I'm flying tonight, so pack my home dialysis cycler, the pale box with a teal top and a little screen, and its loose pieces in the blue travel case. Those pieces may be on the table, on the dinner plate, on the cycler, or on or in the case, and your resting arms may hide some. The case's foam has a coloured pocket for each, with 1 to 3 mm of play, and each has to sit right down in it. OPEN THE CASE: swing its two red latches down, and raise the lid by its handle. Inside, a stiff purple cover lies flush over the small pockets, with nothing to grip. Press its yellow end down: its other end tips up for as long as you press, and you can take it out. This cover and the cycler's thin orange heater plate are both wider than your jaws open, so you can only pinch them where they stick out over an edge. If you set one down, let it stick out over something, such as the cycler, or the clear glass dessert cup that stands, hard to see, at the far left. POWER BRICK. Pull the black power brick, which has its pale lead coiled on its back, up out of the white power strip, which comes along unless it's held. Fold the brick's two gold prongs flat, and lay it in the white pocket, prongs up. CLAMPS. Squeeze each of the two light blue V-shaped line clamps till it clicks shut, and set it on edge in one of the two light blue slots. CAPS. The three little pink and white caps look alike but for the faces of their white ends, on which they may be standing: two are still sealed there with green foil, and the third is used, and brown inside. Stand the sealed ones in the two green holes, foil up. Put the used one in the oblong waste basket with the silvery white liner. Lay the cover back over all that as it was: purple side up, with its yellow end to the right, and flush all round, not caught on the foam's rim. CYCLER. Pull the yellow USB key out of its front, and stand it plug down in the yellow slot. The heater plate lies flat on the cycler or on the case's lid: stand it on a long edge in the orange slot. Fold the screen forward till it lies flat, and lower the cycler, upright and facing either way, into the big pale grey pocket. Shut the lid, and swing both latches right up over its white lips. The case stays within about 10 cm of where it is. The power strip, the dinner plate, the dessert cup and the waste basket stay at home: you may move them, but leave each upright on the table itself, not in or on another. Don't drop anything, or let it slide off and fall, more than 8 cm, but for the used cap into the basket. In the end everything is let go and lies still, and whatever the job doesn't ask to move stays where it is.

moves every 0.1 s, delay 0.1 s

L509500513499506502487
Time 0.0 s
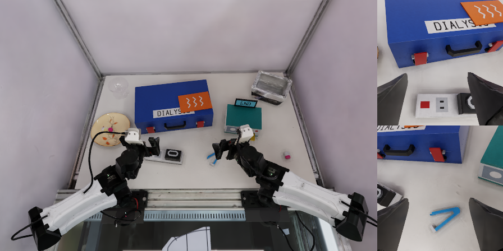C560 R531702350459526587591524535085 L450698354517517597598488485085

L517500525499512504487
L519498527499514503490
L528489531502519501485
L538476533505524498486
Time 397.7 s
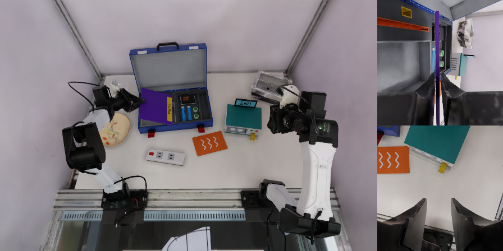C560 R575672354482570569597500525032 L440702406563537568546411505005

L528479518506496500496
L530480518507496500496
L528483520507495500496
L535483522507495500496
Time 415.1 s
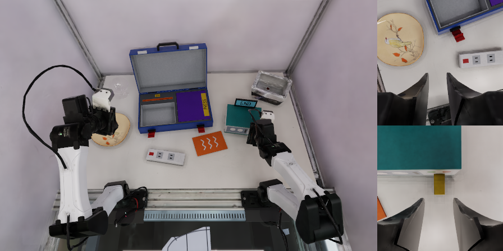C560 R573721364512565575599500484039 L423670354518568571596502473023

L501502496495500499500
L501502496496500499500
L501501497497500499500
L501503499
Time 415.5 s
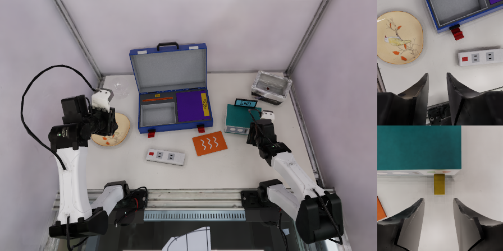C560 R573721365512564575599500484039 L423669353518569570596502473023

L501502500
hold
hold
hold
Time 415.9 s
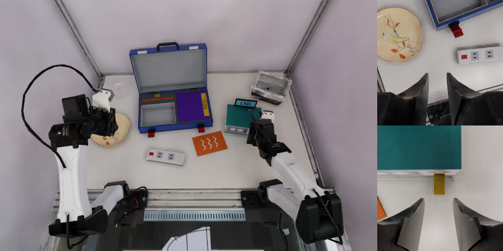C560 R573721365512564575599500484039 L423670353518571568596501473023

hold
R501506502
R503511504500501500500
R503515507
R503515509
R501513512
R502511513503500501500
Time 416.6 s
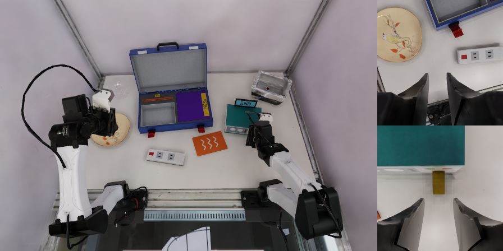C560 R573726364513566574599499484039 L423670352518571568596501473023

R502510514503500501500
R502508513503500501500
R501505513504499500500
R501502510504499500500
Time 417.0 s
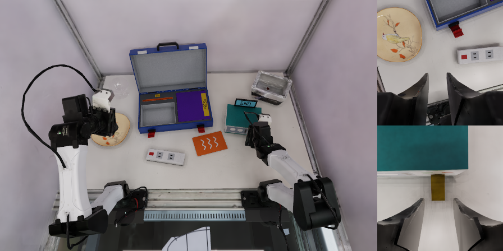C560 R573731366513567573599499483039 L423670352518571568596501473023

R501502509503499500500
R502503509
R502506509
R502507508
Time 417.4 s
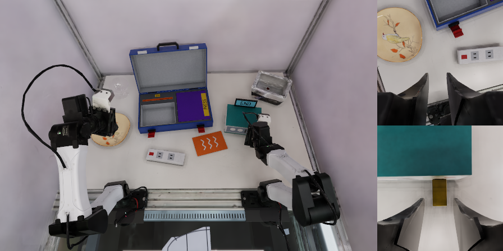C560 R573732368513565575599500483039 L423670352518571568596501473023

R502504507
R502500506
R502498506
R502499504
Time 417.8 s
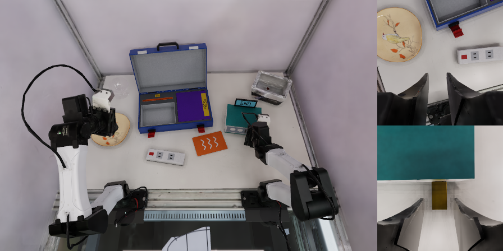C560 R573734369513565575599500483039 L423670352518571568596501473023

R502499504
R502499503
R501500503
hold
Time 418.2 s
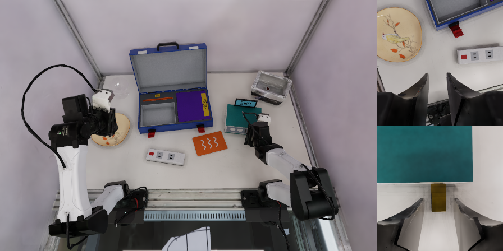C560 R574733369513565575599500483039 L423670353518571568596501473023

hold
hold
hold
hold
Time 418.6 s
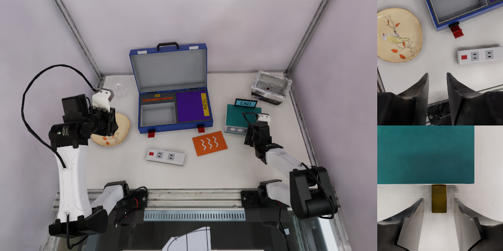C560 R574734370512565575599500484039 L423670353518571568596501473023

hold
R500499500500500500461
R500499500500500500461
R501499500500500500475
R501499500500500500482
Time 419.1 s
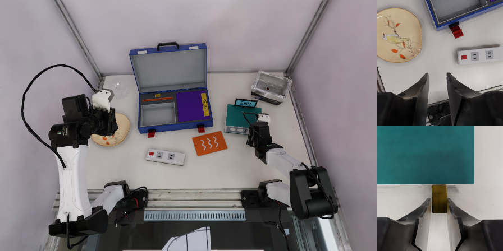C560 R574734370512565575599500484019 L423669353518571568596501473023

R500499500500500500482
R500499500500500500482
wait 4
R499499493
R497499487
R495496478
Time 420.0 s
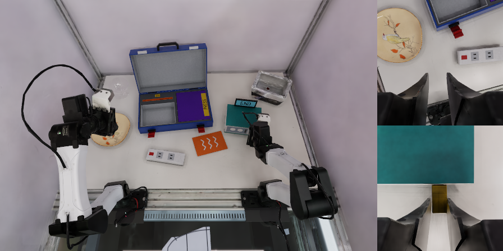C560 R574734369512565575599500484019 L423669353518571568596501473023

R496493473
R485488473501497500490
R477484476501495500490
R476486483501495500490
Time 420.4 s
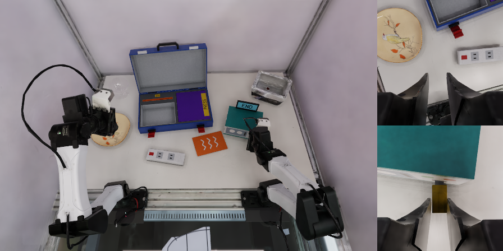C560 R571731361509566575599500488019 L423669353518571568596501473023

R468484488501491501490
R462480493503490501490
R455475496504487502490
R463476500504490503490
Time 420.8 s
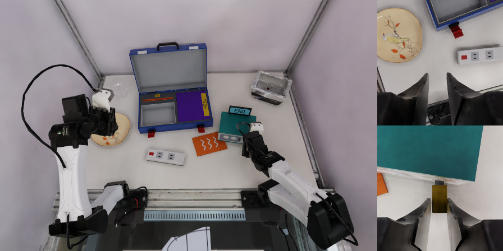C560 R564731355505568574600497496019 L423669353518571568596501473023

R462474501505489505490
R460472502505490505490
R447469500506485505490
R451471503506486507490
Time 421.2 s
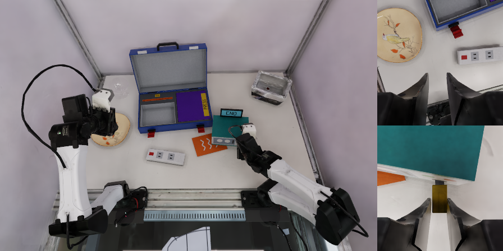C560 R557728351500569572600493507019 L423669353518571568596501473023

R441470504506482510490
R431469504507479513490
R434469505507479514490
R425466504507477517479
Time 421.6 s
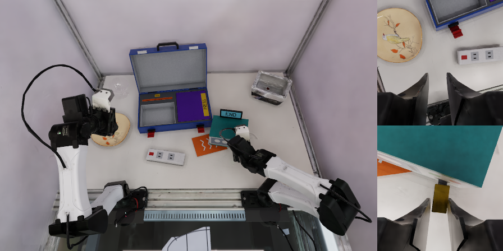C560 R552728348500571570598486514022 L423669353518571568596501473023

R433464510509482519478
R436464512509484519477
R427463511509481521477
R430462512510483521490
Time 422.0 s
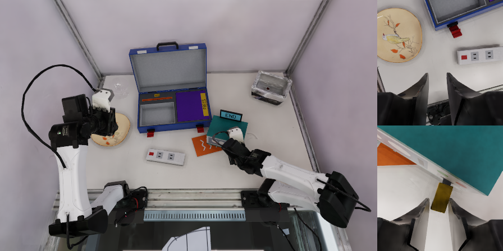C560 R548728346497573568596484522024 L423669353518571568596501473023

R432462513510483522490
R438461515510486523490
R442460518511488523490
R442460518511488523490
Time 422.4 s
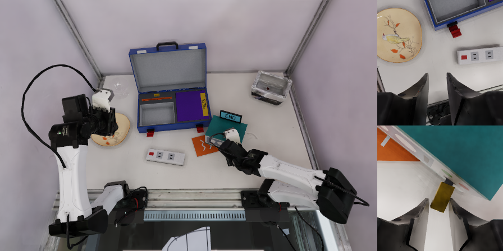C560 R545729345494575566595483527025 L423669353518571568596501473023

R428459514511483523490
R428459514511483523490
R429459515511484523490
R434458517511486524490
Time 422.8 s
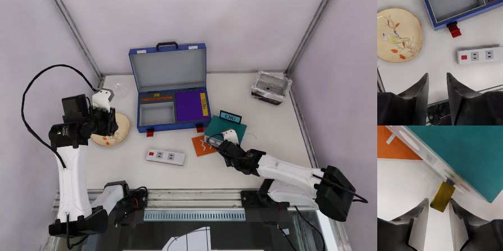C560 R543729344493576565594483530026 L423669353518571568596501473023

R438457518512488524490
R439457518512488524490
R440458519512488524490
R440458519512488523490
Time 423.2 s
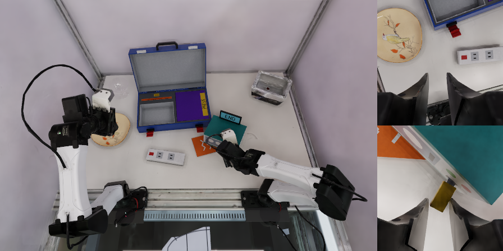C560 R542729344491576564594484532027 L423670353518571568596501473023

R440458519512488523490
R440458519513488523490
R441458519513489523490
R441458519513489523490
R441458519513489523490
R441458519513489523490
R500500500500500500490
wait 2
R496499500
R495499500
R496499500
R496499500
R496499500
R496499500
R496499500
R496499500
R496499500
R496499500
R496499500
R496499500
R497499500
R497499500
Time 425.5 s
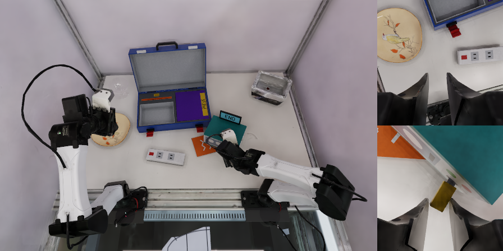C560 R542729344492576564594484531027 L423670353518571568596501473023

R497499500
R497499501
R498499501
R498499501
R498500501500503502490 L514505503501503500500
R498500501500506502490 L528509506501506499500
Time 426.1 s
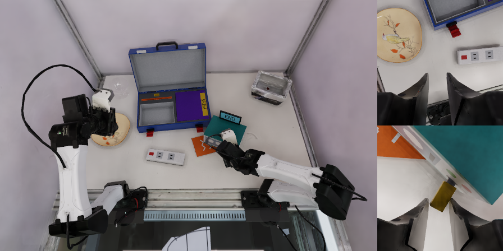C560 R542729343492576564594484531027 L423670353518571568596501473023

R498501501500509503490 L539513508502507499500
R499500501500509503490 L526507508503502500500
R500500502500510503490 L522504511505499500500
R502499502501512503490 L524504514506499500500
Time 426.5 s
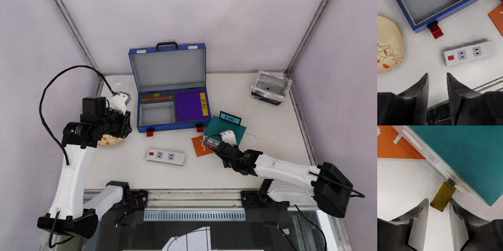C560 R540730343492576564595486528027 L436675353529572563592498461023

R503499502501515503490 L531508515505501500500
R505499503501516502490 L537510515505502499500
R508498504502518502490 L536509518505501499500
R510498505502519501490 L536508519506500498500
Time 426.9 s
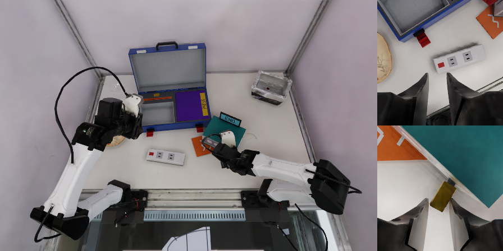C560 R538731342493577564597490522027 L447679354535570562588498453023

R513499505502520500490 L537509521506500498505
R516500505502521499490 L538509520506501498505
R519500505502521497490 L539508520507501498500
R520500505503522498490 L539505520508502498500
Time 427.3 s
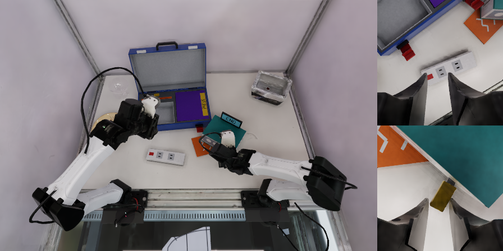C560 R536732342495577564599495513026 L460685357539571559585497447027

R520500505503522497490 L540505520508502497500
R521501505503522497490 L541507520507502497500
R521501505503522497490 L541508520507502497500
R522502505503521497490 L542507520507503497500
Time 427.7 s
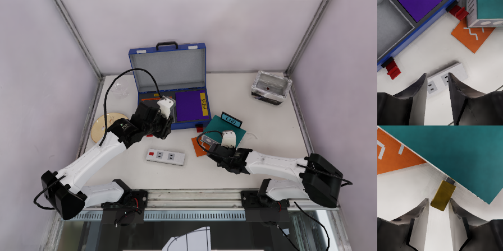C560 R536732342500577564600497503025 L474690360545569557580497440027

R522502505503521496490 L542506520507503497500
R523502505503521496490 L543506519507503497500
R523502505503521495490 L544505518507504496500
R524502504503520496490 L545503519508504496500
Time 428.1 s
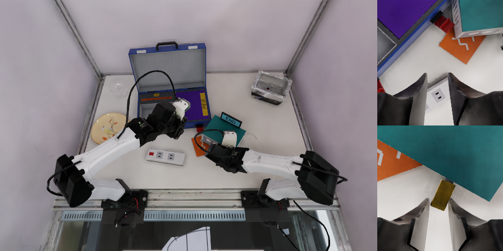C560 R535732342505578563600500492024 L487696362550568554575498434027

R524502505503520495490 L546500520508504495500
R525502505503520495490 L548497520509505495500
R525502505503520494490 L550493521509505494500
R526502504503520494490 L552489522510506493500
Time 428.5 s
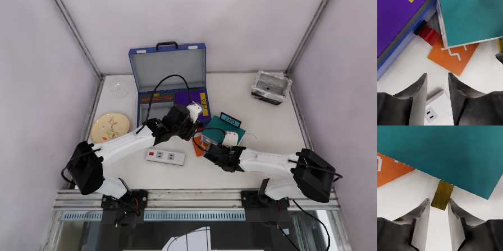C560 R534733342509578562598503482023 L499704364553568550570498429027

R526503504503520494490 L553488522510507492500
R527503503503520493490 L550489521510507493500
R528503503503519493490 L548490519509507494500
R528503503502518492490 L545488517509507494500
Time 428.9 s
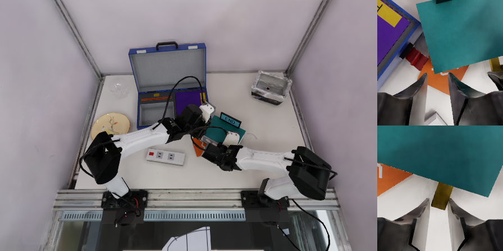C560 R534733342513578561596505472022 L512709368557566549566498425027

R529503502502516492490 L536485514508505494500
R529502502502514491490 L531484513508505494500
R529502502502511491490 L528484512507504495500
R529502502502510491490 L528484513507504495500
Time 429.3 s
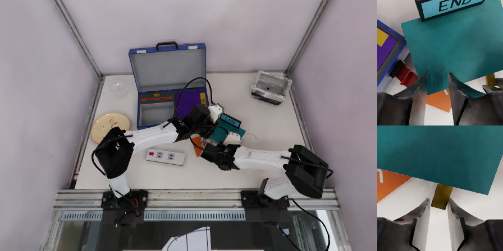C560 R534733342516579560594507466022 L520711370561564547562499422027

R529502502502510490490 L523485511506503496500
R529502502502510490490 L521485509506503496500
R528502501502508490490 L519485509506503496500
R527502501502506489490 L520484510506503496500
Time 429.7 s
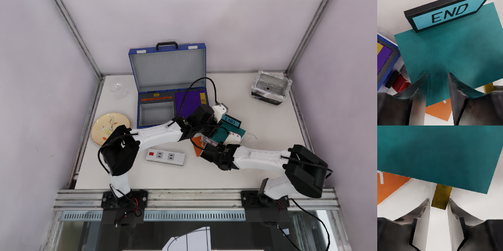C560 R534734342517579559593508463022 L525712371563563546560499420027

R526501501501505490490 L520485510506503496500
R524501500501503490490 L519485509506503496500
R519501498500502492490 L519485509506503496500
R511501497500500495490 L517484508506502496500
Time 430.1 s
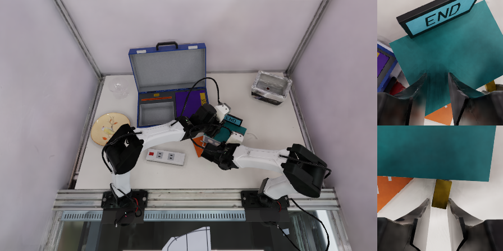C560 R538734343524577560591504458021 L527713372564562545558499419027

R505501497499499497490 L515483508506502496500
R502500497 L512482508506501496500
R500500497 L511482508505501496500
R499500497 L511482508505501497500
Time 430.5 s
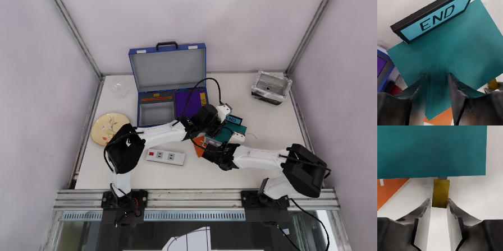C560 R540734343527575560590501457020 L529713372565562544557499418027

R499500497 L511483508505501497500
R499500498 L509485507505500497500
R499500498 L504492503503500499500
R499500498 L501499502
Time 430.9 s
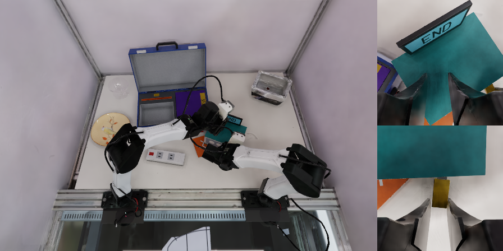C560 R541734343528575560590501457020 L532709373567558546556500417027

R498500498 L499500501
R499500498 L499500502
R498500499
hold
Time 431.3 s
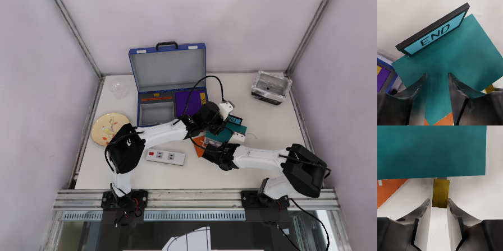C560 R541734343528575560591500457020 L532709373568558546556500417027

R498500499
R498500499 L498501501
R498500499 L498501500
R498500499
R498500499
L500507500
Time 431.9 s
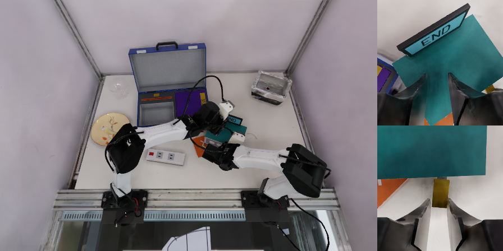C560 R541734343528575560591500458020 L532709373567558546556501417027

L501512499
L502515499
L502513499
L502512498
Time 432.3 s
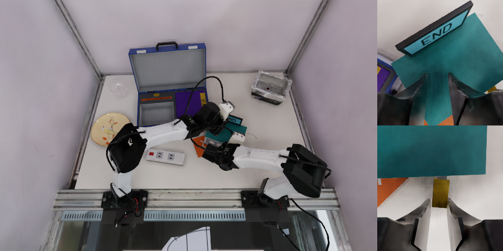C560 R541734343528576559591500458020 L532711374567558546556501417027

L501512497
L500513497
L499517496
L498520496
